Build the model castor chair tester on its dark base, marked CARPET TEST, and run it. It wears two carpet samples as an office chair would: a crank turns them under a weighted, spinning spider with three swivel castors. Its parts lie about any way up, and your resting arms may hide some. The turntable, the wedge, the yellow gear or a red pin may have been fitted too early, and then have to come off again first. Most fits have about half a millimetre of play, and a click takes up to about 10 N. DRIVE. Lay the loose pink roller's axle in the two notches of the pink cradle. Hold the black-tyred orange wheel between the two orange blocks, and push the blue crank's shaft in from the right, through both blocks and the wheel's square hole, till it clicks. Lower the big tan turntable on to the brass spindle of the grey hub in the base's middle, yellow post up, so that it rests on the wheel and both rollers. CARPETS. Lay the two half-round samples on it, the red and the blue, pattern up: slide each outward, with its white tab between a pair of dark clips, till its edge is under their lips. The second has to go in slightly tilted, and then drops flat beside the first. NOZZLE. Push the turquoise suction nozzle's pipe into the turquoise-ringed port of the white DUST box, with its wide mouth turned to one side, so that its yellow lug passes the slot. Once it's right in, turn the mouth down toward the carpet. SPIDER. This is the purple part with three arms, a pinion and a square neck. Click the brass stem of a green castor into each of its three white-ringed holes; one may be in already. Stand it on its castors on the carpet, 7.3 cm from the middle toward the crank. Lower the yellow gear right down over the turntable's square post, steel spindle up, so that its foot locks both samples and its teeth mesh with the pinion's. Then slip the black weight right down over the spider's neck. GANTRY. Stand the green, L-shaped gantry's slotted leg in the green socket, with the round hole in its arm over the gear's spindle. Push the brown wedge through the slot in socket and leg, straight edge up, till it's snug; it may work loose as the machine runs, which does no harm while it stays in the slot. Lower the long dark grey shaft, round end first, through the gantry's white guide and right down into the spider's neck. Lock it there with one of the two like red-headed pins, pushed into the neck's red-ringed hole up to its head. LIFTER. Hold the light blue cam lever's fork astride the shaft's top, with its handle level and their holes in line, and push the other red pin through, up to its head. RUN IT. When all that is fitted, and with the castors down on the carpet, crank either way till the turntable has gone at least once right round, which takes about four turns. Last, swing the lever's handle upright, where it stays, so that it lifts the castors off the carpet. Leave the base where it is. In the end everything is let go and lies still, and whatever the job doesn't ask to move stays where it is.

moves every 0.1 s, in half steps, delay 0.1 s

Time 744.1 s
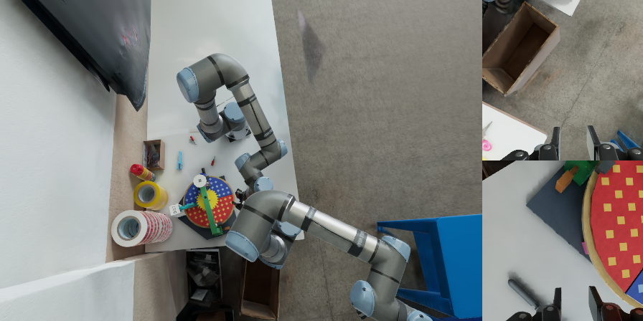C574 R509828286476597491414483548030 L619762194500600501582499557029

R515502545511468491500
R514504542509470492500
R513504544509468492500
R513506544509468492500
R513508546509468490500
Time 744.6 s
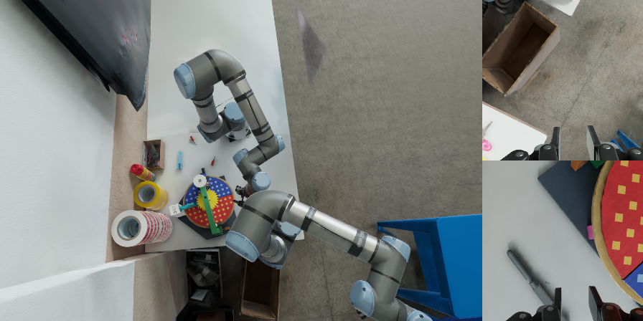C574 R511829293481598493407484533030 L619762194500600501582499557029

R513508544509468490500
R513510544507468490500
R513512544507468492500
R513512544507468492500
R512512543507468492500
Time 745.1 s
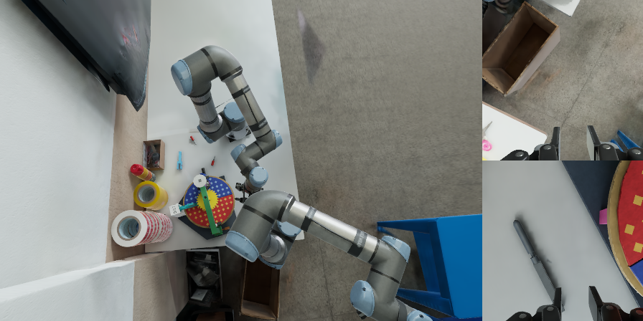C574 R513830299486599495402487516030 L619762194500600501582499557029

R512514542507470492500
R511514537507472492500
R510512535505474491500
R509512530504476493500
R508510528504478493500
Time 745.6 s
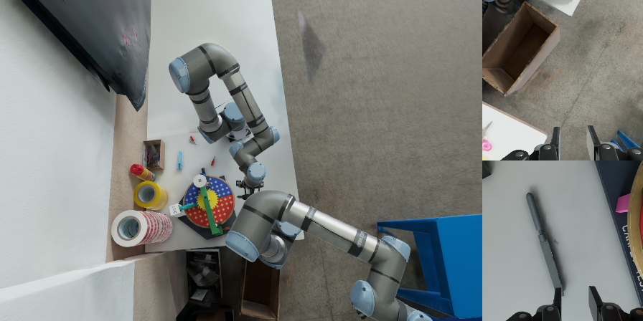C574 R514833305491600497400491500030 L619762194500600501582499557029

R507510525504480495500
R506508521502484494500
R505506518501486496500
R505506516501488496500
R503506516501488496500
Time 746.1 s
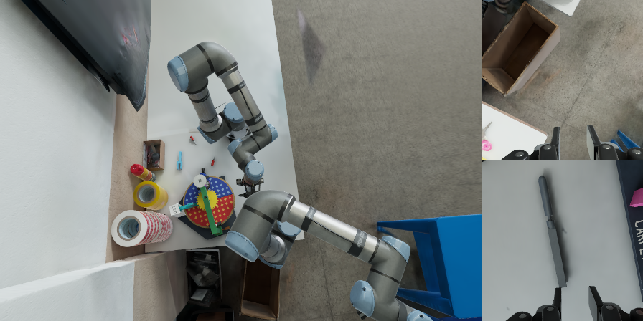C574 R515834309494600498401494491030 L619762194500600501582499557029

R504506514501488496500
R504506514501490496500
R505504512501490496500
R505504512501492496500
R503502509501492496500
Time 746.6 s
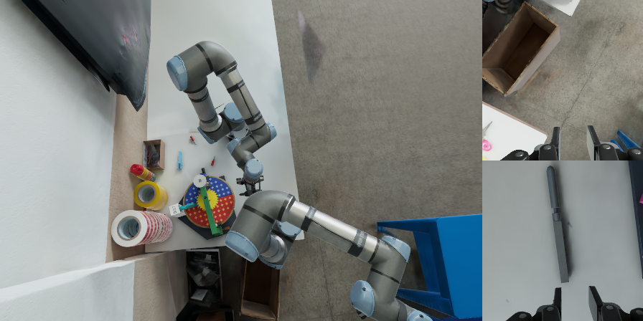C574 R516836311496600499401495485030 L619762194500600501582499557029

R503502509501492498500
R504502508501494498500
R502502507501494498500
R502502507501494498500
R502502507501494498500
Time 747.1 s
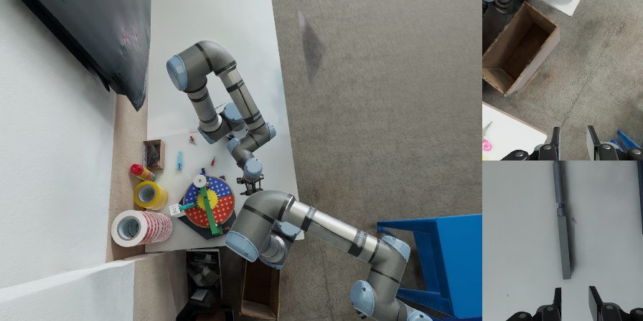C574 R516836313497600499402497481030 L619762194500600501582499557029

R502502507501494498500
R502502507501494498500
R505502506
R505502506501494498500
R505502506
